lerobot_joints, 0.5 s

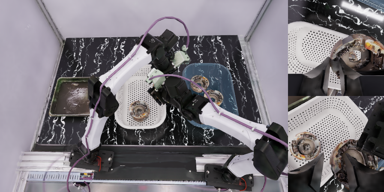R joints 53 84 60 -3 3 -12, 279 39 207, 58 67 -46, 81 -55 22, 41. L joints -38 123 129 -77 9 25, 350 22 199, 16 -32 -93, -90 -44 0, 18. Camera -161 -2 973, 47 10 -88, 13 -99 -4
{"right_j1.pos": 52.8, "right_j2.pos": 84.4, "right_j3.pos": 60.2, "right_j4.pos": -3.3, "right_j5.pos": 3.4, "right_j6.pos": -12.3, "right_grip.pos": 48, "left_j1.pos": -37.8, "left_j2.pos": 123.4, "left_j3.pos": 129.4, "left_j4.pos": -77.4, "left_j5.pos": 9.1, "left_j6.pos": 24.9, "left_grip.pos": 21}

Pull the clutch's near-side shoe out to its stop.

{"right_j1.pos": 52.3, "right_j2.pos": 84.3, "right_j3.pos": 59.9, "right_j4.pos": -3.5, "right_j5.pos": 3.1, "right_j6.pos": -12.8, "right_grip.pos": 0, "left_j1.pos": -37.8, "left_j2.pos": 123.6, "left_j3.pos": 129.9, "left_j4.pos": -77.8, "left_j5.pos": 9.0, "left_j6.pos": 24.7, "left_grip.pos": 0}
